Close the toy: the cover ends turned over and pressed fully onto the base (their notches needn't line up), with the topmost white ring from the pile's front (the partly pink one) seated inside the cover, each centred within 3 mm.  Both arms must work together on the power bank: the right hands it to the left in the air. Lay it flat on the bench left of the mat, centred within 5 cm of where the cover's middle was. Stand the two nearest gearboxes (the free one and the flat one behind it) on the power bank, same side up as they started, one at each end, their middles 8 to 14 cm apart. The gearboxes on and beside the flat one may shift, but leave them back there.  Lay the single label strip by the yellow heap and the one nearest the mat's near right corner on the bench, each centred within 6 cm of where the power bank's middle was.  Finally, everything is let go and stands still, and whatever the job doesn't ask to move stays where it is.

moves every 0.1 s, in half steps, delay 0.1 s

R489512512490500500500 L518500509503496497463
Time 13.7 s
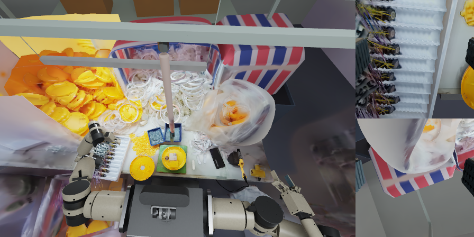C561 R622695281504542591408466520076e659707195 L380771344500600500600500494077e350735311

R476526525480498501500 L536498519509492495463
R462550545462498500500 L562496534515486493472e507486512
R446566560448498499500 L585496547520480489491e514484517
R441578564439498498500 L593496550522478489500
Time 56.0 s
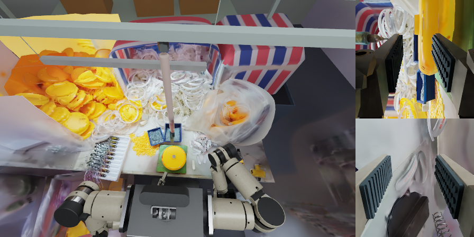C561 R576791318528549583517413546038e550707297 L477791296541498591501600501025e384774215

R518512399532480489500
R527512403525474495500e541678405
R534514400519468498500e553654392
R542514403516470497500
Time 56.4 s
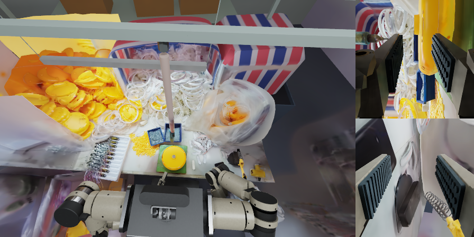C561 R581792298514525596506403524039e552749278 L477791296541498591501600501025e384774215

R538510407516468497500
R535508407516466497500e525568342
R535510407516468500500e543552351
R524526428515462503500
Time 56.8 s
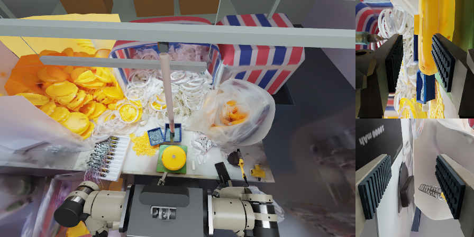C561 R590793278491511599500401511039e560769248 L477791296541498591501600501025e384774215

R516544453515458503500
R508538475513468503500
R502528490507478502500e537506451
R502514496503488500500e513500466
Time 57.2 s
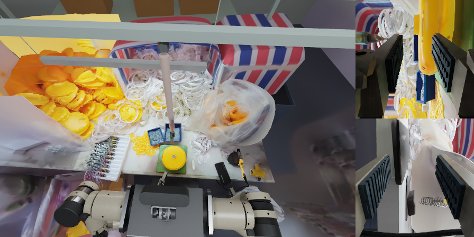C561 R593801270465500594500400500039e574775231 L477791296541498591501600501025e384774215

R496504495
hold
hold
R493506516500500500493
R488514533500500500493
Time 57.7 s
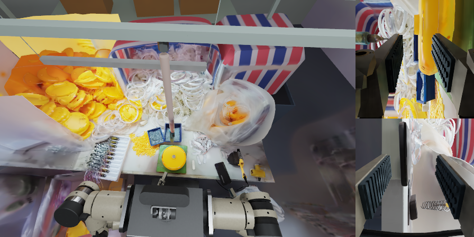C561 R592802270462500593500400500038e575775228 L477791296541498591501600501025e384774215

R483512542500500500495
R480510545e468492505
R484506537e471490493
R485502525
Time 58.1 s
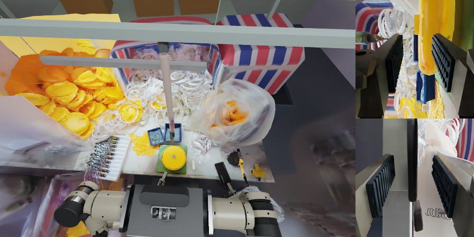C561 R589805279462500593500400500033e571774231 L477791296541498591501600501025e384774215

R493500514
hold
R500500500500500500467
R500500500500500500467
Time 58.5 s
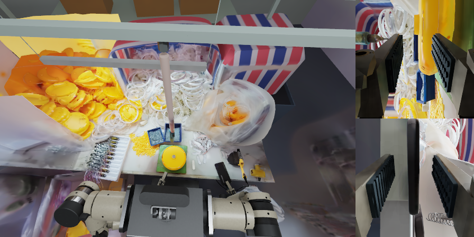C561 R588805281462500593500400500027e569773231 L477791296541498591501600501025e384774215

R500500500500500500479
R500500500500500500492
R500500500500500500492
R500500500500500500492
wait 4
R498482504 L489490483
R496464508 L476482468
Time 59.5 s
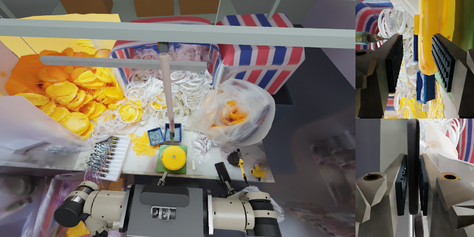C561 R588804281462500593500400500009e568773232 L476791295541498591501600502025e382774215

R480464532506498501492 L473470452498518501509
R462466557508494501492e463486528 L475460441498536501509
R452464571510492500492e457480536 L483472457500532503507
R446464576510492500492 L494484477500524503500e439484504
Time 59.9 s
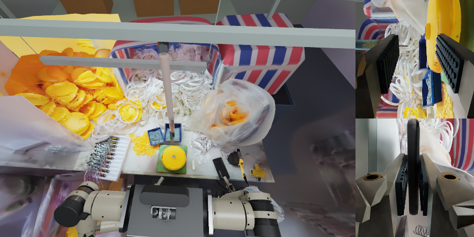C561 R582796290460496591500400496009e562771237 L471784285556499583501600501033e367771213

R443464575510494500492 L498490491500512500500e473486489
R442466574510494500492
R433472570506498498492
R427476565502502496492
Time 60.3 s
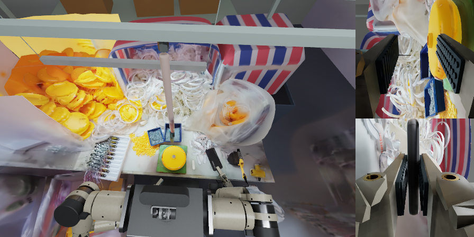C561 R569790306455491589500400490009e553763250 L471783283562499578500600500034e360769213

R424480562499506496492
R419484556495510494492
R413488543492510494492
R409492531491508495492 Le501494489
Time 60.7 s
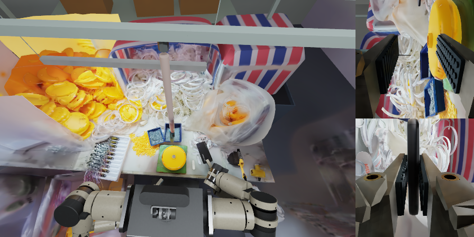C561 R551787318459497591495400494009e549748277 L471783283562499578500600500034e360769213

R407492507493496498492 Le501494489
R404492483494486499492
R411492461496478501492
R420490447500470503492
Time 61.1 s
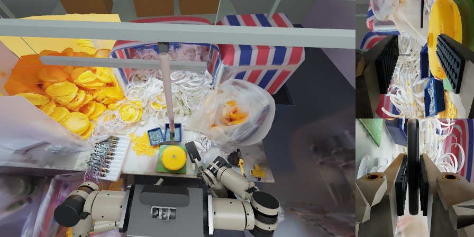C561 R529786317453503588493400500009e548737286 L471782283562499578501600500034e360768212

R424492439500466503492
R425492434498464504492
R427492433498466504492
R425492434501466504492
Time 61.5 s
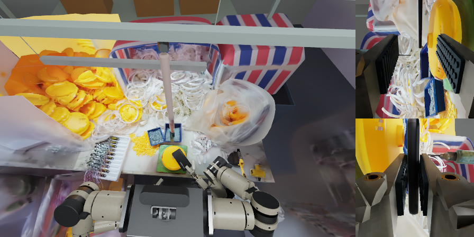C561 R512784303431503573496400500009e548737286 L471783283562499578500600500034e360768211

R433492441501468504492
R441492447500472503492
R457496463500480503492
R474498478501488502492
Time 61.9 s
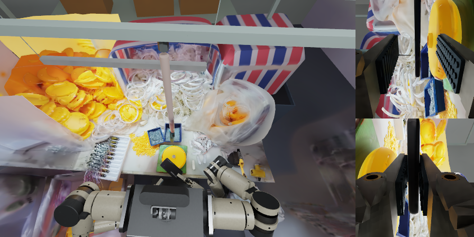C561 R497783290416501555500400500009e548736287 L471783283562499578500600500034e360768211

R488498489e510500510
Re512502508
hold
hold
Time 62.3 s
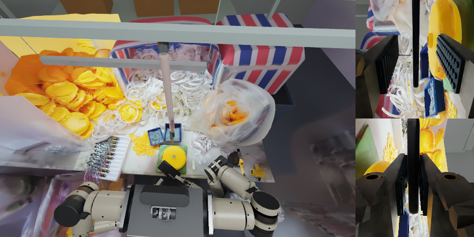C561 R495782288414500551500400500009e549736288 L471783283562499578500600500034e361768211

hold
L510500512500500500496
L520498525
L525496534
L528498537
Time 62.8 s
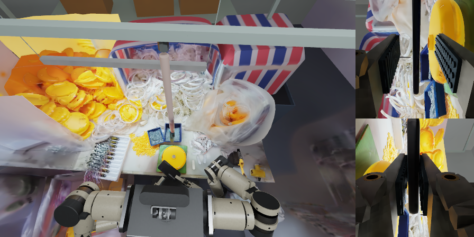C561 R495782288414500551500400500009e549736288 L474782287562500578500600500031e363770212

L521498529
L518498522
L509500511
hold
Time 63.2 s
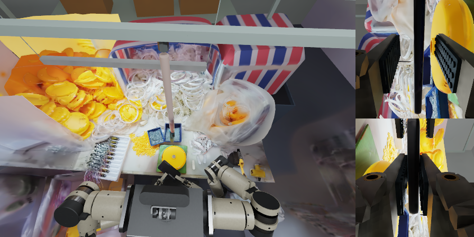C561 R495782288414500551500400500009e549736288 L478782292562499578501600500031e368772214

L500500500500500500469
L500500500500500500469
L500500500500500500481
L500500500500500500492
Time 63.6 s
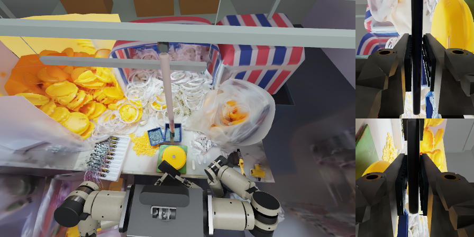C561 R495782288414500551500400499009e549736288 L478782292562500578500600500008e368772214

L500500500500500500492
L500500500500500500492
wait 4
R500500500500500500522
R500500500500500500522
R500500500500500500518
hold
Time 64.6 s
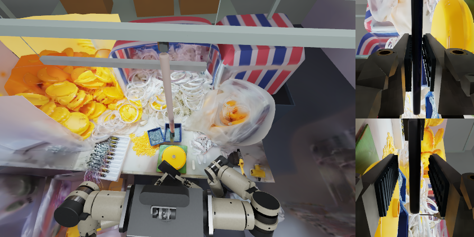C561 R495782288414500551500400500028e549736288 L478782292562500578500600500008e368772214

hold
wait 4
R518500500
R537500498
R537504514486502493540 L482502500500494500492
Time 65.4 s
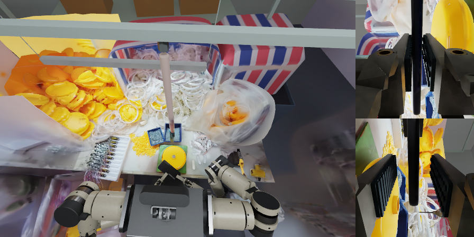C561 R498782288414499551500400499029e551735290 L478782292562500578500600500008e368772214

R534504532476502486540e546460556 L464504501500488500492
R519500554465504477535e550402580 L440506500498482501492
R507500575455508467517 L420508501498476501492
R510492554460502458505 L418512498500474500492
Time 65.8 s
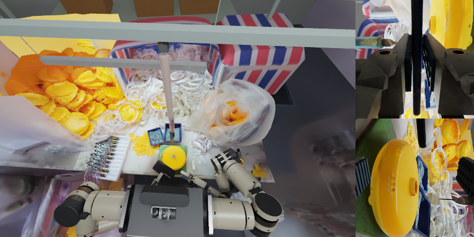C561 R503784296417525550485404524072e558720299 L468783293553500585500600500009e366769210

R517486530468496451500e530276514 L418512498499474498492
R522482511474492449500e546280483 L419514499499474498492e487488487
R526476500477488447500 L418516500500474500492e489492493
R526478494480486444500 L422528499500474500492
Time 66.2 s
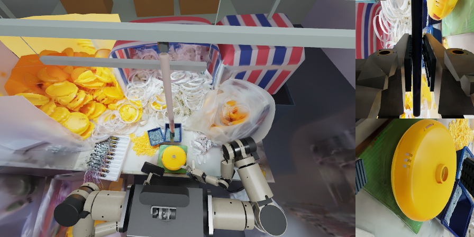C561 R508784299435567534449427546074e563674300 L449785293533499594500600500009e364766205

R525476495480486444500 L428542500498474501492
R525476492479486442500e535416448 L438550500498474501492
R526474491477484441500e509452464 L445554499500476500492
R521476488478486445500 L462544500500484500492e518518522
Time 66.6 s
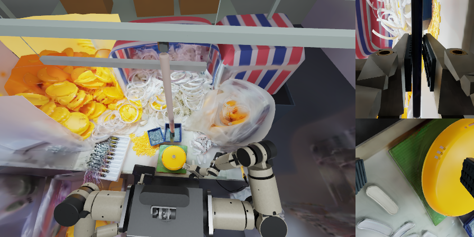C561 R515781297467593515420464548074e568649288 L433795293514500599500600500008e367765204

R517480486479488452500 L477536501500490500492e509520526
R509488492487490469500e469516500 L491528502
R505496496492494481500 L497522503
R503498497495498491500 L498518501
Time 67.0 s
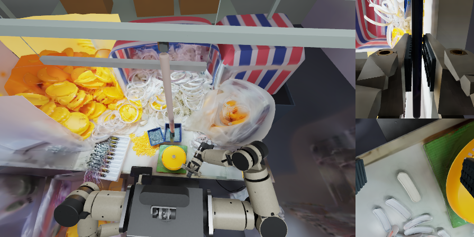C561 R519778295498600501410498544074e563649285 L428802293507500600500600500008e370768207

L500518500
L500510500
hold
hold
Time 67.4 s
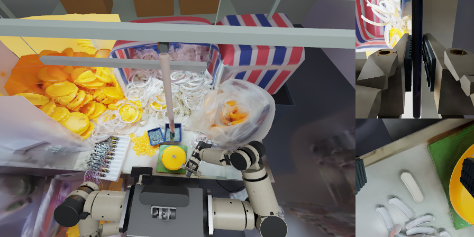C561 R520778294500600500410500544074e561650285 L428805293507500600500600500009e371769208

hold
L500500500500500500514
L500500500500500500514
L500500500500500500511
hold
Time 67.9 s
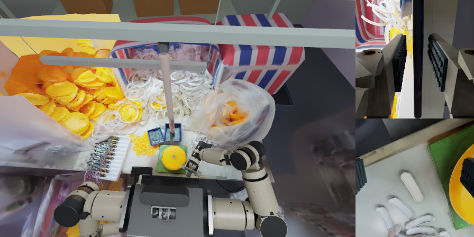C561 R520778294500600500410500543074e561650285 L428805293507500600500600500020e371769208

hold
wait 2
L499500486
L499500470
L499502467
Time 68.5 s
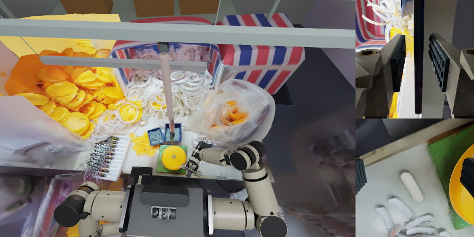C561 R520778294500600500410500543074e561650285 L428805291507500600500600501021e372769208

L500500472
L500496487499500498479
L500494497499500498479e492504506
L499496498500500500489e495506509
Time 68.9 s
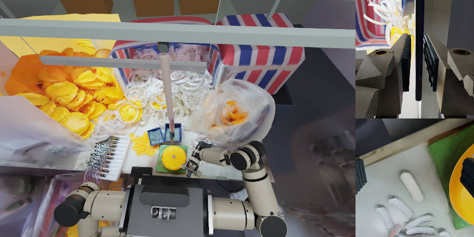C561 R520778294500600500410500543074e561650285 L428804287506500600500600500005e372768206

hold
L500500510
L502500522
L503500526
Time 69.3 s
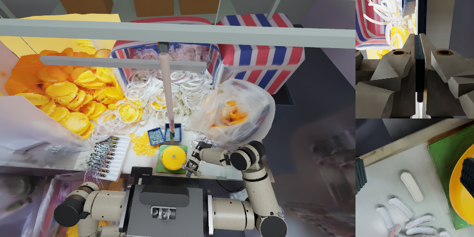C561 R520778294500600500410500543074e561650285 L428804288507500600500600500000e371769207

L503500529
L500500526
L501500523
L500500513
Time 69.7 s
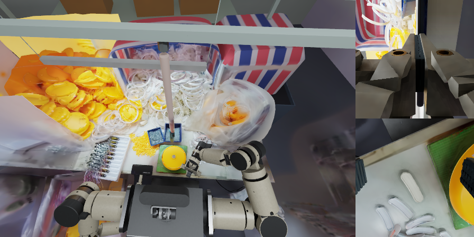C561 R520778294500600500410500543074e561650285 L428804294507500600500600500000e371770210

hold
hold
hold
R507514512500488500465
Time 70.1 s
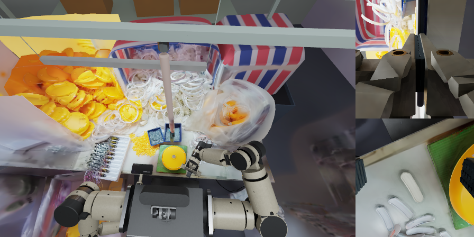C561 R520778294500600500410500543074e562650286 L428804295507500600500600500000e370770210

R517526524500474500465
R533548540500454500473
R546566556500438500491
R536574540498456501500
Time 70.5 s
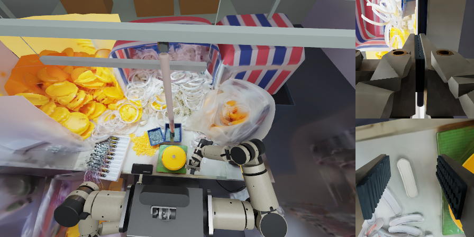C561 R525786302500600501401500516040e565656293 L428804295507500600500600500000e370770210

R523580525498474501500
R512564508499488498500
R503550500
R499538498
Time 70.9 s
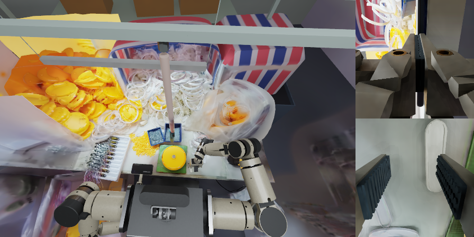C561 R529801307500600500400500498040e567668301 L428804295507500600500600500000e370770210

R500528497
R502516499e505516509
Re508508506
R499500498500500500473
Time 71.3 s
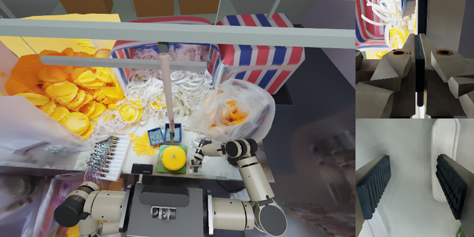C561 R529805307500600500400500498040e566673303 L428804295507500600500600500000e370770210

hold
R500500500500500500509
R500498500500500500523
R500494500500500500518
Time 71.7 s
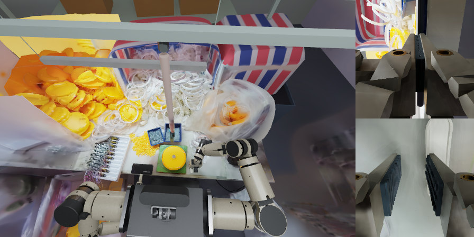C561 R529804307500600500400500498029e567672303 L428804295507500600500600500000e370770210

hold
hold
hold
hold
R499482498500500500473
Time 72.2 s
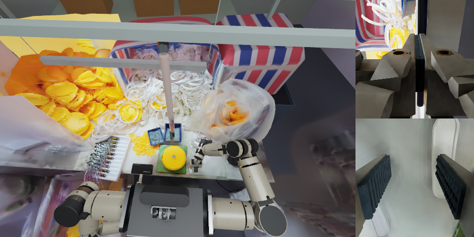C561 R529804307500600500400500498039e567671303 L428804295507500600500600500000e370770210

R497466497500500500473
R482478484500498500504
R468490467500494500517
R472504469500494500513
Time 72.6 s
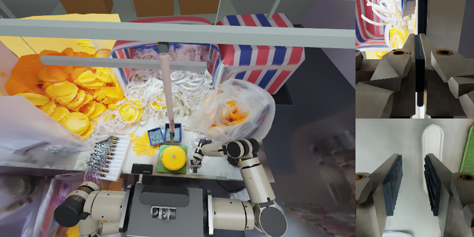C561 R527799304500600500400500496025e566669301 L428804295507500600500600500000e370770210

R481514480
R491520489
R497522497
R500520500e503524513
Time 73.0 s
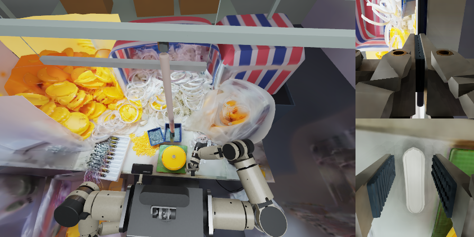C561 R523802300500600500400500495032e561670300 L428804295507500600500600500000e370770210

R500520500e506522513
R499512498
hold
R500500500500500500481
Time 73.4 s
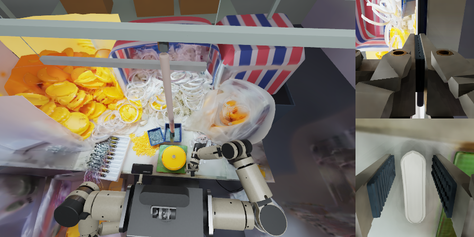C561 R523805300500600500400500495032e561674301 L428804295507500600500600500000e370770210

R500500500500500500481
R500500500500500500487
R500498500500500500494
R500496500500500500494
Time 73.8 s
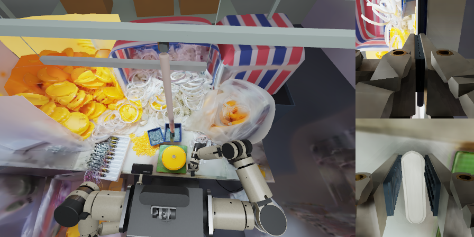C561 R523805300500600500400500495019e561673301 L428804295507500600500600500000e370770210

R500500500500500500494
R500500500500500500504
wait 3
R500480500
R500458500
R508438506501508502500
